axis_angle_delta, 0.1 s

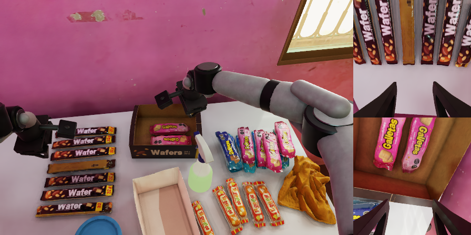R 567 -51 148, 18 3 -98, 96 21 18, 52. L 456 372 164, 9 0 -100, -100 4 -9, 43. Camera 11 62 778, 64 -8 -77, -13 -99 0

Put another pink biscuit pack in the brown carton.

right position: -1.1 -3.4 0.5; rotation: -0.25 0.16 0.96 6.4
left position: 0.0 0.0 0.0; gripper: 4.3
